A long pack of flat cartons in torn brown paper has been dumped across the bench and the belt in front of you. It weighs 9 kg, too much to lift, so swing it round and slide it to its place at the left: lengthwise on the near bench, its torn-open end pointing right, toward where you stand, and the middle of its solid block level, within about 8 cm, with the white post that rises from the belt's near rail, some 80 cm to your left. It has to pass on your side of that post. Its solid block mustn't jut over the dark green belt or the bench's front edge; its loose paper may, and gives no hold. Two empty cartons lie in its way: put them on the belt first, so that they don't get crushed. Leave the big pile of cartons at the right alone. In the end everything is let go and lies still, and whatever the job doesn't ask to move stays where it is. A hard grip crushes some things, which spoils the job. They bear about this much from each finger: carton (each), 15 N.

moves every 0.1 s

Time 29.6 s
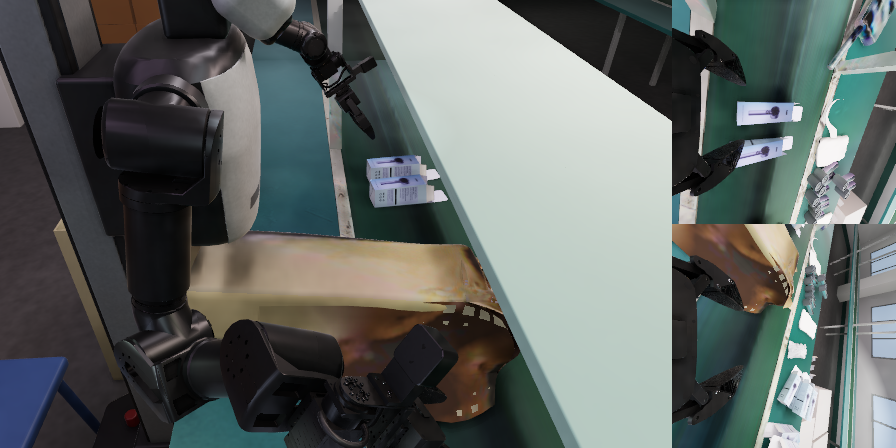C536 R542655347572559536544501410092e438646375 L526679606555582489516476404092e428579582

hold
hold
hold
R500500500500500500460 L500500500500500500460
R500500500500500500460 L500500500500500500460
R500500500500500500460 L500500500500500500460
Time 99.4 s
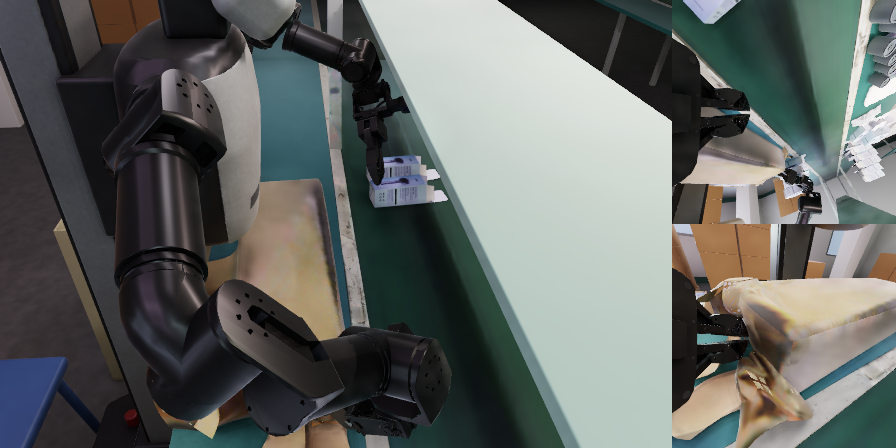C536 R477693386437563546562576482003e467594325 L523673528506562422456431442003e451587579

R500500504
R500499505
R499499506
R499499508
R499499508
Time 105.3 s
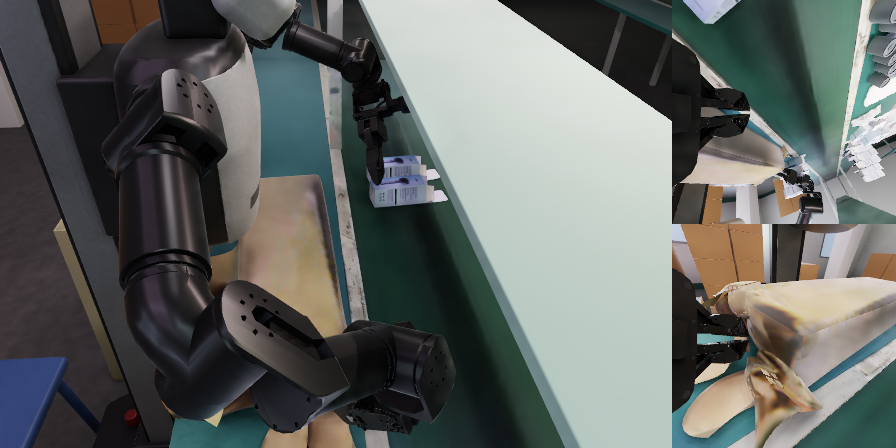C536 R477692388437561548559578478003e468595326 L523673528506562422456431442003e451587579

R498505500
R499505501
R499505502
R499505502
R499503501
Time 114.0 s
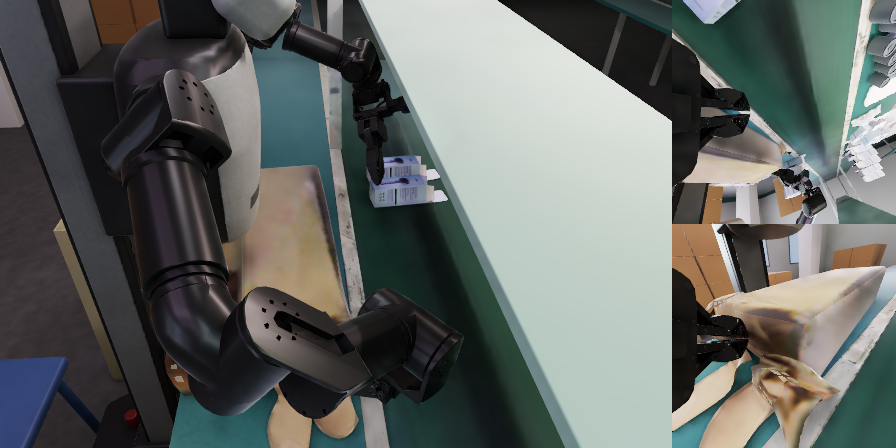C536 R476689403439557555540582459000e473601330 L523673528506562422456431442003e451587579

R495479529509500504506
R495479528509500504506
R495479527510499503506
R495477529511499503506e504502503
R495479526509499503506
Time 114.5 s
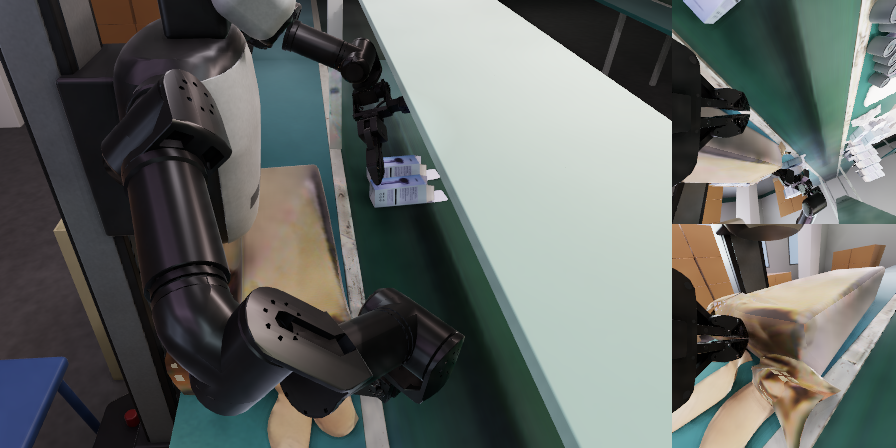C536 R476689404438557555539582459000e474601330 L523673528506562422456431442003e451587579

R500500500500500500506
R500500500500500500506
R500498502501500500506
R500498502501500500506
R500498502501500500506
R499498502501500501506
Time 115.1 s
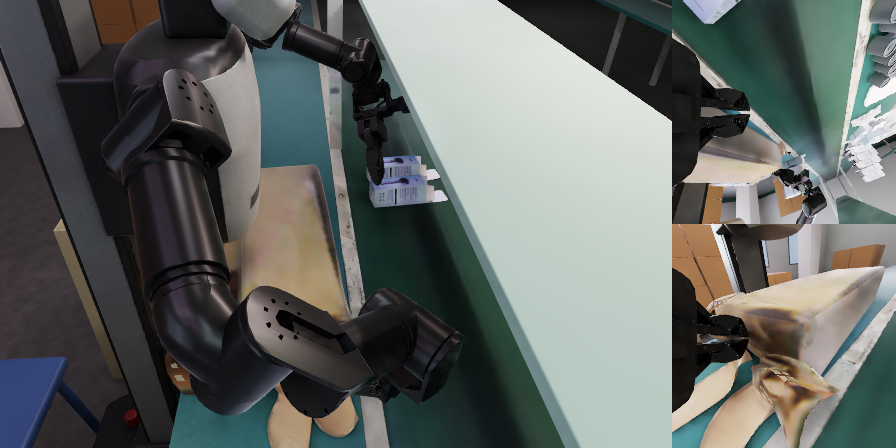C536 R476689404438557555539582459001e474601330 L523673528506562422456431442003e451587579

R499498502501500501505
R500498502501500500505
R500498502501500500505
R500499502501500500505
R499499502501500500505
R500499502500500500505
R501501501502498500505
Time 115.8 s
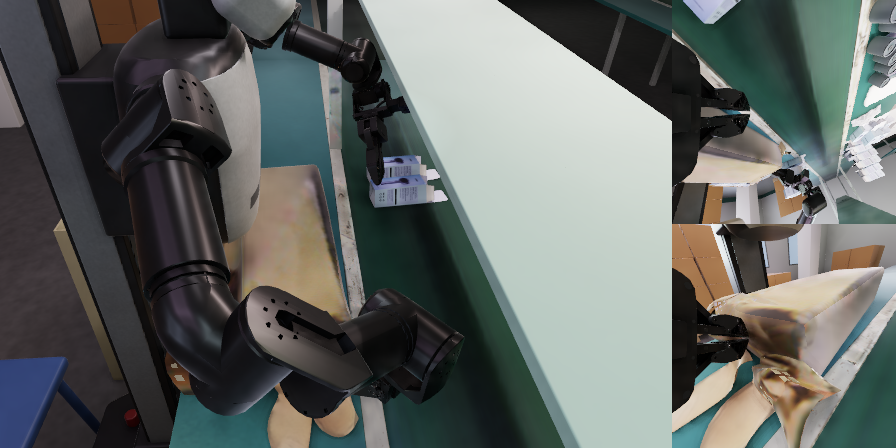C536 R476689404438556555539583459002e474601330 L523673528506562422456431442003e451587579

R501502500504497499505
R502504499505497499505
R502504497504498499505
R502505496503498499505
R502505495502498499505
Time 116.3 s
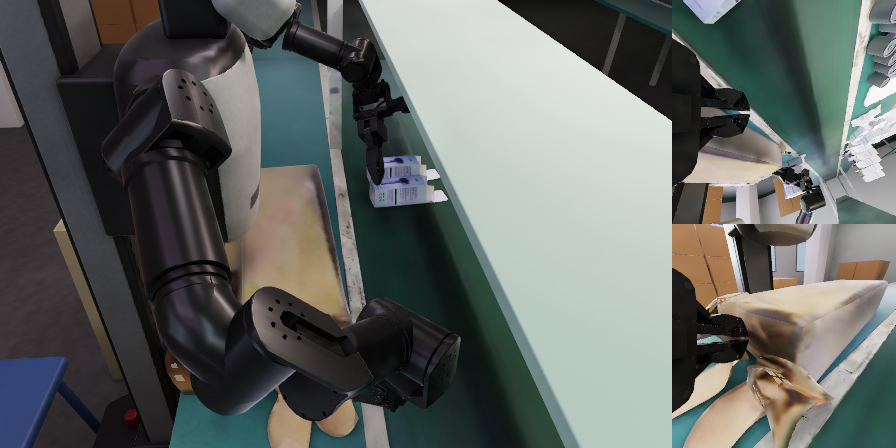C536 R476690404436552557542585469003e474601331 L523673528506562422456431442003e451587579

R502506495501498499500
R502506497
R502506498
R502506498
R502507499
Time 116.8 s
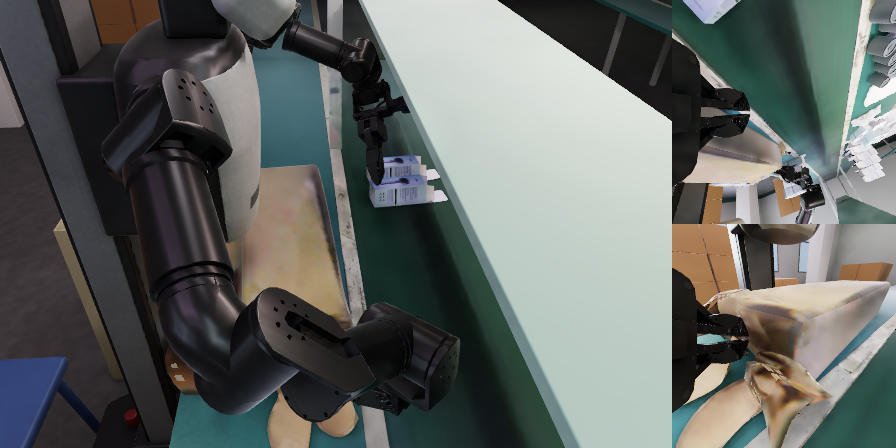C536 R477691404436552556543585471003e475602332 L523673528506562422456431442003e451587579

R502507499
R501507499
R500506498
R500504497
R500504496
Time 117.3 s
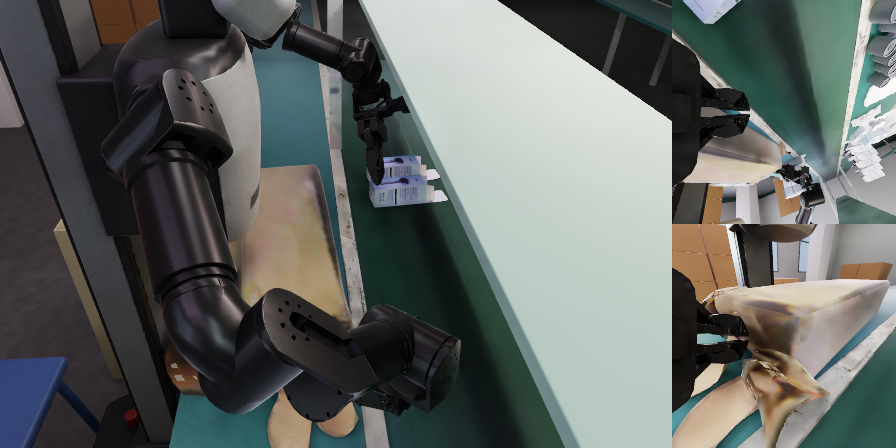C536 R478693405436552556543585471003e475603332 L523673528506562422456431442003e451587579

R500503496
R500503497
R500503497
R500502497
R499501498
hold
R500496503
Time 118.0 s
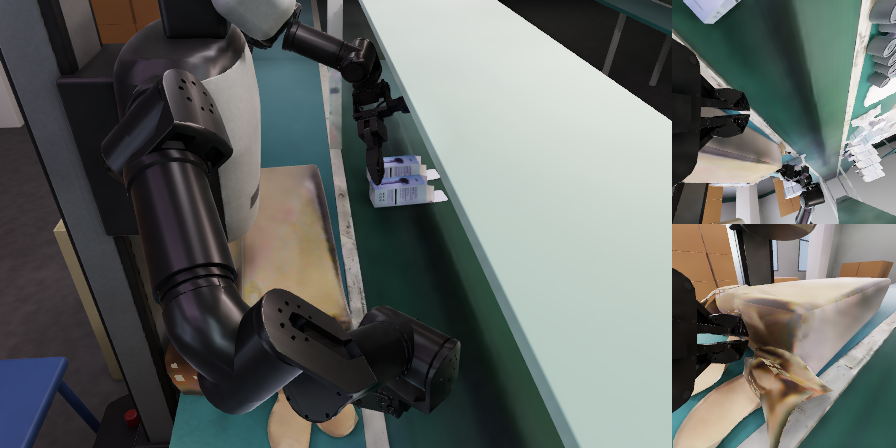C536 R477693404436552556543585470003e475603332 L523673528506562422456431442003e451587579

R499491507
R500489512500501499500
R500489514
R500489517
R499488520504500501500
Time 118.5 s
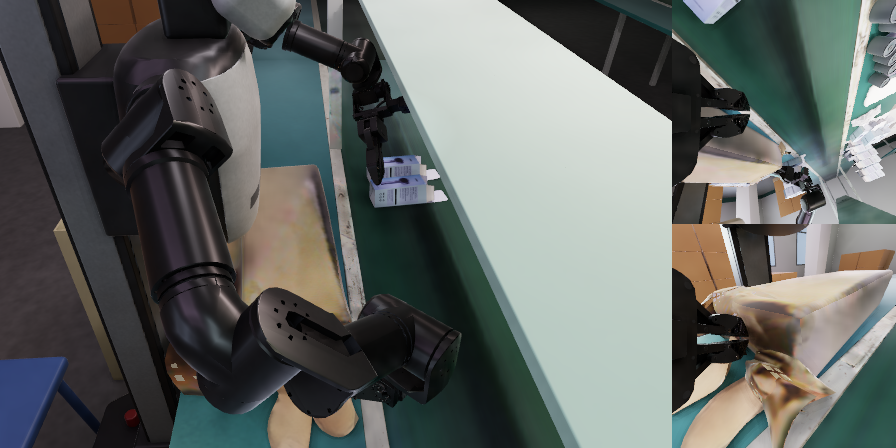C536 R477692404437556554543583464003e475603332 L523673528506562422456431442003e451587579

R499488522505500501500
R499488524506500500500
R499488524507500500500
R499486529508500500500e503504504
R498486533509500500500e504505505
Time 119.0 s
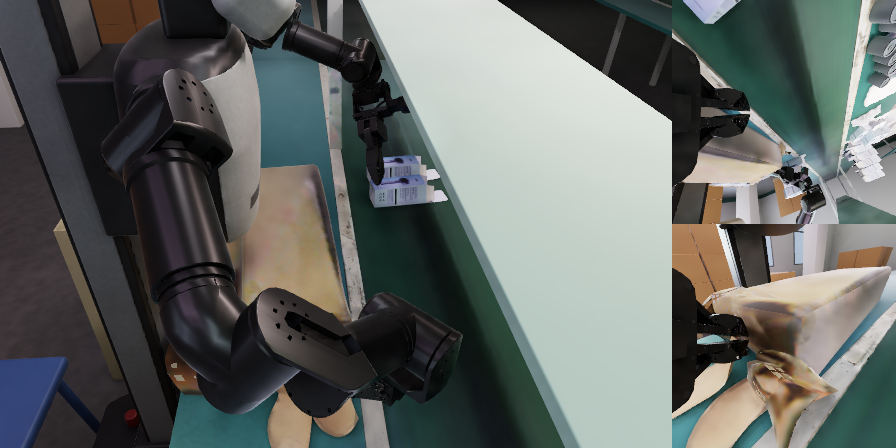C536 R476692404437557553542582462003e475603332 L523673528506562422456431442003e451587579

R498488529507499500500
R497485538510499500500e505507506
R497488531509499500500
R495483548512499500500e505509508
R495488533508499500500
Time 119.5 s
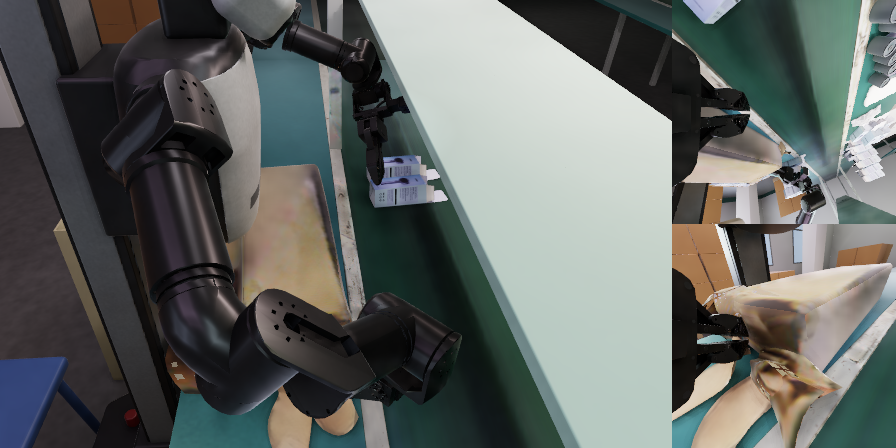C536 R476693404438557553541582460003e475603332 L523673528506562422456431442003e451587579

R495486539510499500500e504507506
R493487532509499501500
R492484537511499501500e503506505
R493485532510499501500
R500500500500500500500
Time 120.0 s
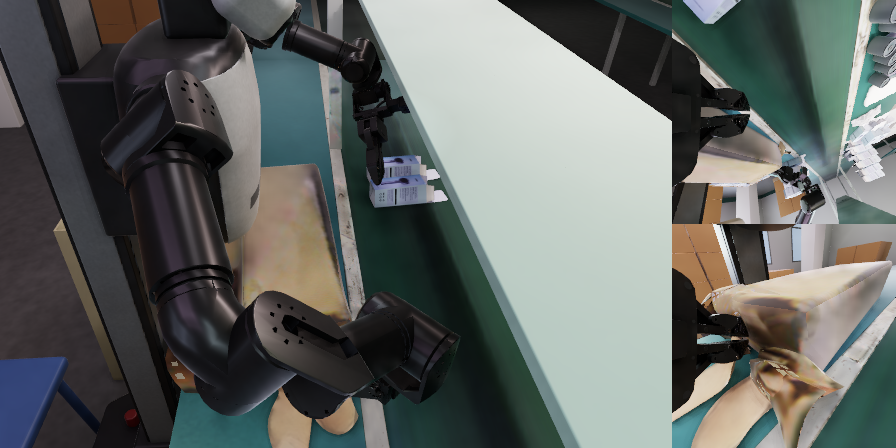C536 R476693404438558553541581459003e474603332 L523673528506562422456431442003e451587579

R500500500
R500498504
hold
hold
R501494504503499500500
R500490507505499500500
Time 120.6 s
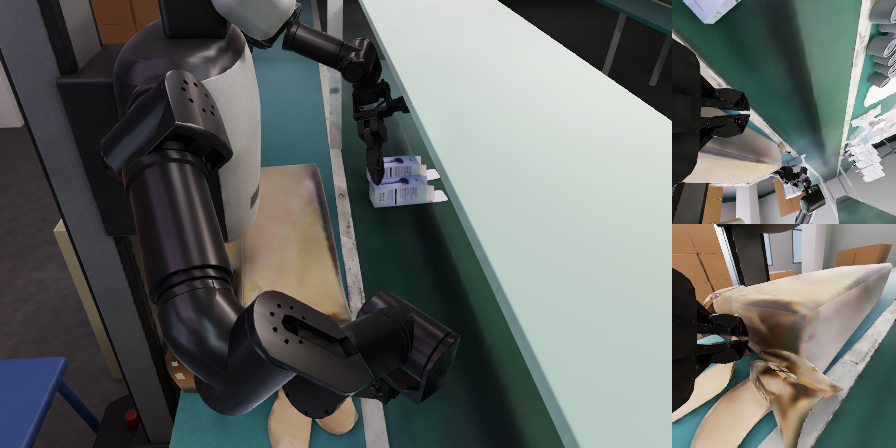C536 R475692405438557554541582461003e474603332 L523673528506562422456431442003e451587579

R499490509505499499500
R498490512505499500500
R497491515506498500500
R497490518508498501500
R497490520507498501500
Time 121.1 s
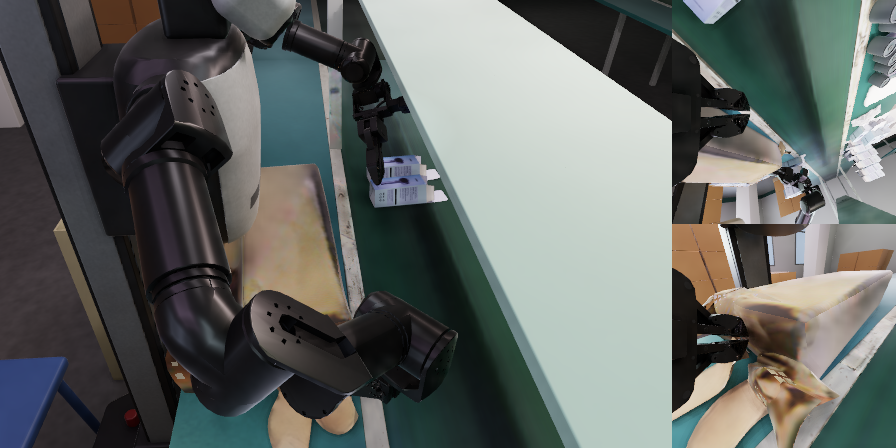C536 R475691405438556554543583464002e474603331 L523673528506562422456431442003e451587579

R497489521506499501500
R497489521506499501500
R497488522507499501500
R498487522507499501500
R498486522507499501500
R498486523507500501500
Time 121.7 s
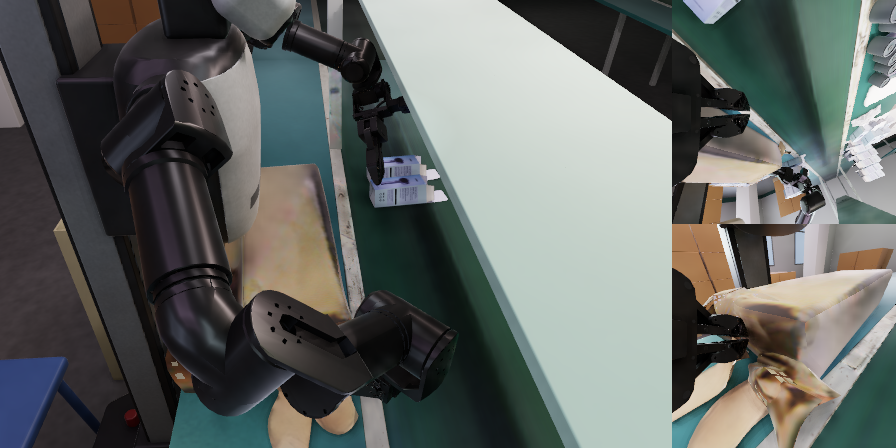C536 R475691405438557554543582463002e474603331 L523673528506562422456431442003e451587579

R498485523507500501505
R498485524507499501505
R499484524508499501505
R499484525508499501505
R499483525508499501506
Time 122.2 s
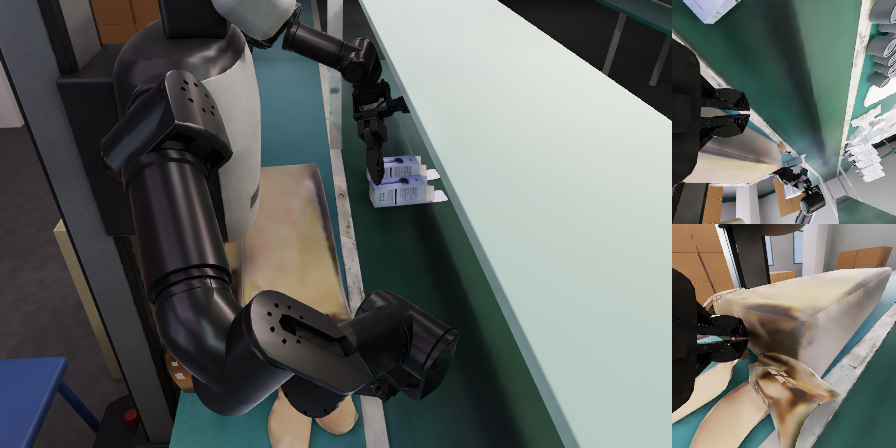C536 R475691405438557554542582462001e474603331 L523673528506562422456431442003e451587579

R499482527509499501506
R498483526508500501506
R498483527508500502506
R498482527509499501506
R498482527509499502506
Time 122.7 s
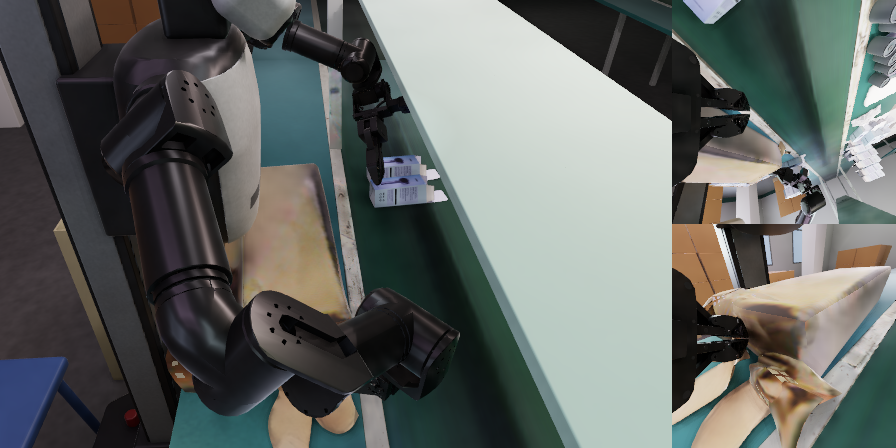C536 R475691406438557554542582461000e474603331 L523673528506562422456431442003e451587579

R497482528509500502506
R497482528509500502506
R497481528509499502506
R496481528509499502506
R496481529509500502506
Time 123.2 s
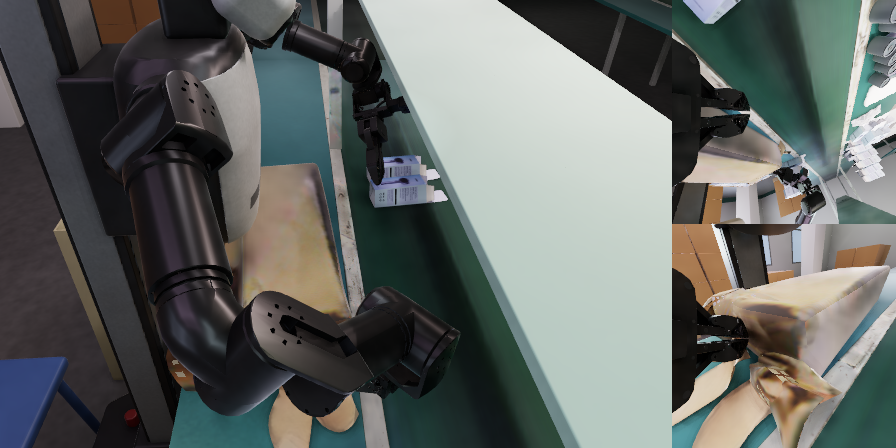C536 R475691407438557554542582460000e474603332 L523673528506562422456431442003e451587579

R496481529509500502506
R496480529509499502506
R495480528509499502506
R495480529510499502506
R496479529510499503506
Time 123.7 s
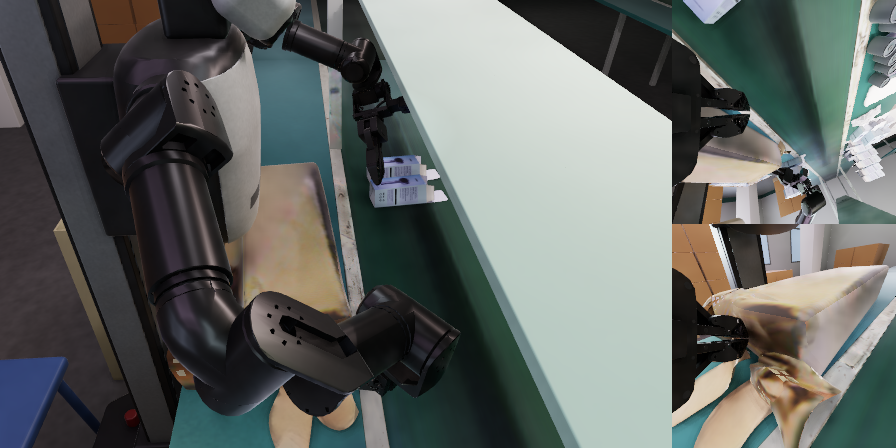C536 R475691407439558554542582460000e474603332 L523673528506562422456431442003e451587579

R495479529510499503506
R495478529509500503506
R495478528509500503506
R494476535510500503506e505501504
R494479532510500502506
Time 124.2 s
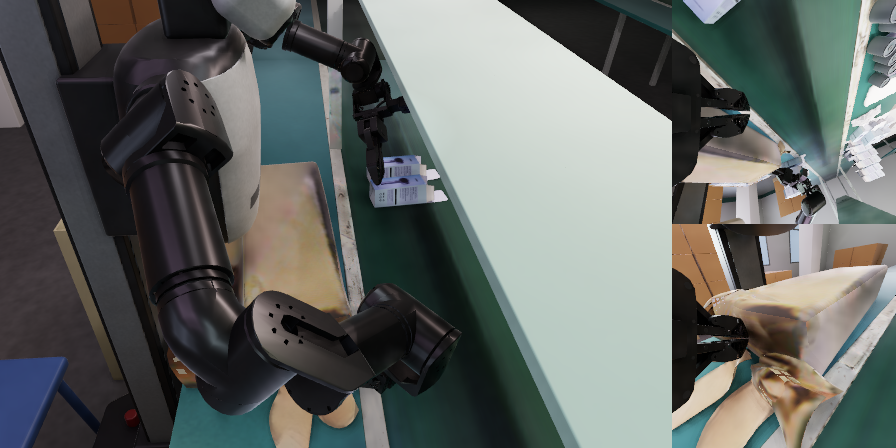C536 R475691408439558554541582459001e475603332 L523673528506562422456431442003e451587579

R495479530510499502506
R493476538511500503506e505503505
R493480533510500502505
R495480530510499502506
R495479532511499502506e505502504
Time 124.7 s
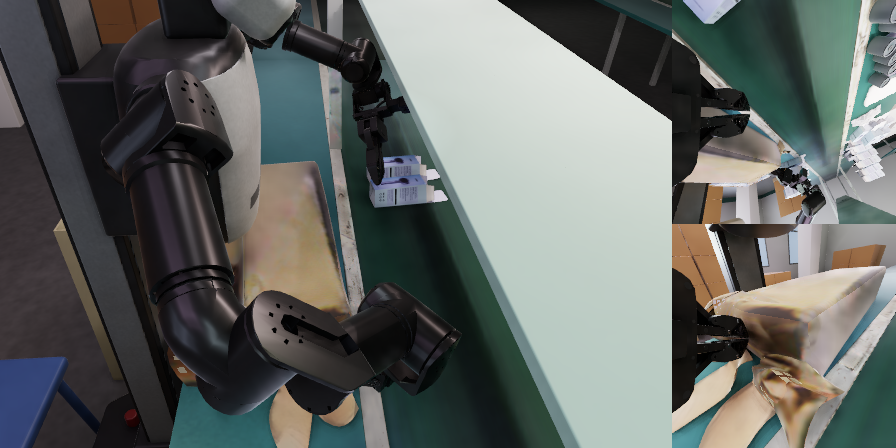C536 R475690409439557555540582459000e475603332 L523673528506562422456431442003e451587579

R495480531510499502506
R495480530509500502506
R495479528509500503506
R495479527509499503506
R495479527509499503506
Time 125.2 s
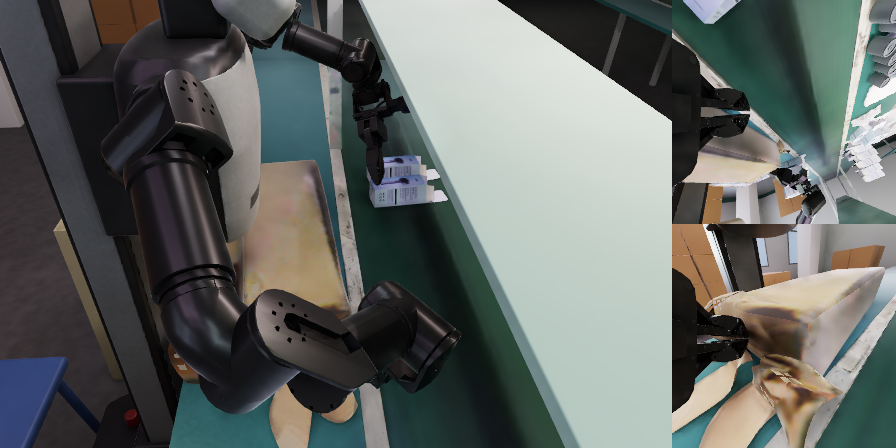C536 R475690411439557555540582459000e475603332 L523673528506562422456431442003e451587579

R495479528509500503506
R495478528509500503506
R495478529510500503506
R495478529510500503506
R494478529510500503506
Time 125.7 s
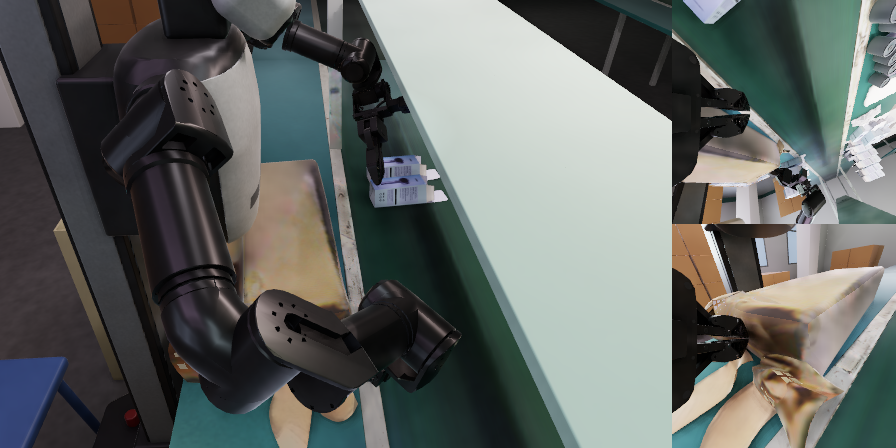C536 R475690411439557555540582459000e475603332 L523673528506562422456431442003e451587579

R494477529510500503506
R493475534511500503506e506501504
R494478531510500503506
R494477529510499503506
R494478528509499503506
